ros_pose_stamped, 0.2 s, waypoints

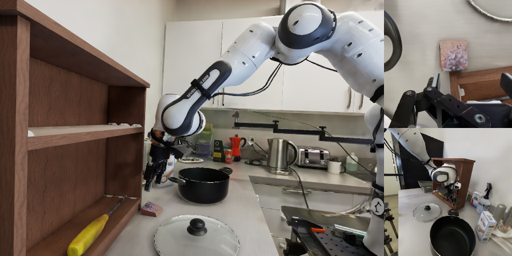R 684 -100 102, 16 1 -99, 2 100 1, 87. Camera 424 530 354, 19 -98 -4, -98 -20 5
pose: {position: {x: 0.6839, y: -0.1000, z: 0.1020}, orientation: {x: 0.012, y: 0.997, z: 0.003, w: 0.081}}
gripper: {position: 0.0874}

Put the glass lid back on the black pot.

pose: {position: {x: 0.6207, y: -0.0727, z: 0.1155}, orientation: {x: 0.053, y: 0.997, z: 0.002, w: 0.047}}
gripper: {position: 0.0871}
